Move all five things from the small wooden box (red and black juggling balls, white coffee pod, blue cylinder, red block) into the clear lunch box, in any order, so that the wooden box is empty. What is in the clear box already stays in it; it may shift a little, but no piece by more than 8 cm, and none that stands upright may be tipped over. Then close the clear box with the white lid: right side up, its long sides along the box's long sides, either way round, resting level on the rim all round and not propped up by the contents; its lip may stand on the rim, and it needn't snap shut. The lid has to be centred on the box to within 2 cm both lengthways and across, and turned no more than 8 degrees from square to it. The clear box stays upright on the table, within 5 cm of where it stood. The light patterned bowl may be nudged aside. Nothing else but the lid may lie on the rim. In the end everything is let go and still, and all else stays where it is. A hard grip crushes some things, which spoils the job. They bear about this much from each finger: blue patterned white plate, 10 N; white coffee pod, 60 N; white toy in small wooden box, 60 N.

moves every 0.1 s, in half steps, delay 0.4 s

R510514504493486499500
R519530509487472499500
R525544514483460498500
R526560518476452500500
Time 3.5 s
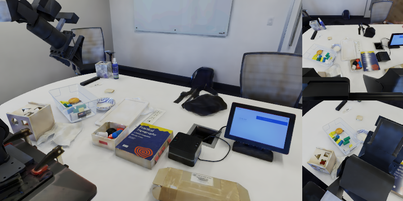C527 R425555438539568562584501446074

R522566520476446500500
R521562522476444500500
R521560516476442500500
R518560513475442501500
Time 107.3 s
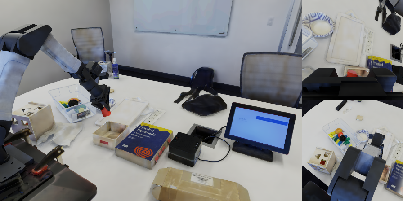C527 R441621471537583542592474472028

R434480567506504497490
R431488564504504496490
R431490564504504496490
R430494566504504496490
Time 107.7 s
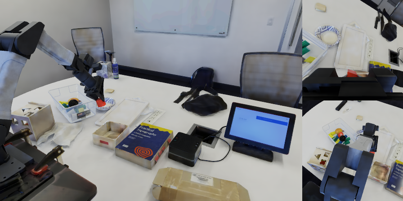C527 R432613482539580545592472472028

R431496567507504495490
R433498566507504495490
R430500566507504495490
R428504567507504495490
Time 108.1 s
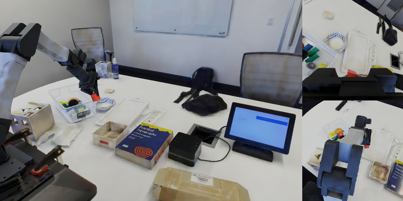C527 R423611493540579547591470473028

R428504567507504495490
R428514565506504497490
R430522563506504497490
R434528556504504496490
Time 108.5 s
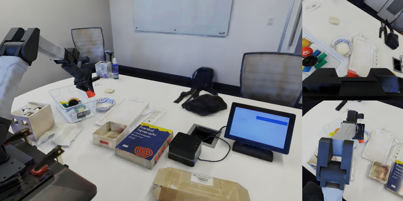C527 R414610503541577549591469473028

R443550543506504497490
R452568535506506497490
R460576529507506498490
R470582524507506498490
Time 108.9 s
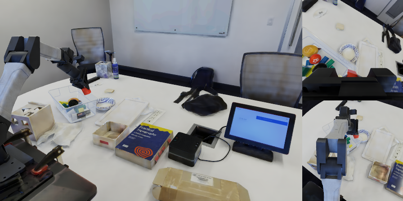C527 R404612515541575551591468473028

R474576517507504498490
R476562521511502499490
R476536530517502499490
R474528538520502499490
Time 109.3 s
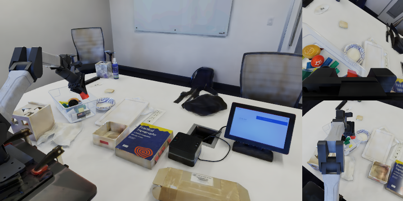C527 R399623518543576549590467473028

R472530543521502500490
R472528537520502499490
R472526534518502500490
R472516534518502500490
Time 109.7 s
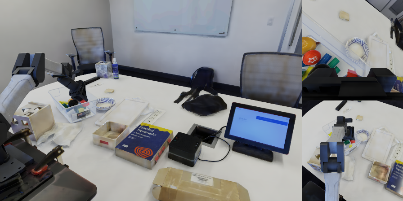C527 R399633517543577547590465474028

R474512535520502499490
R475508534518502500490
R478506534517500499490
R481506534517500499490
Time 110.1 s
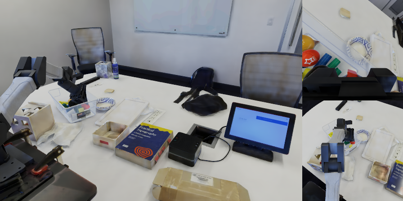C527 R398639518543577547590466473028

R483506533518500498490
R486510533515500498490
R486506530515500498490
R486504528515500498490
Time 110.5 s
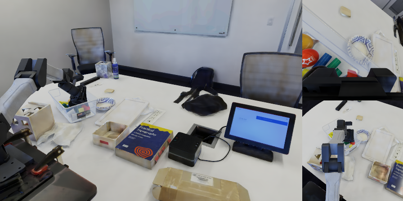C527 R398641518543577547590466473028

R486498525514500496490
R486498525513500498490
R486500522513500498490
R486498522513500498490
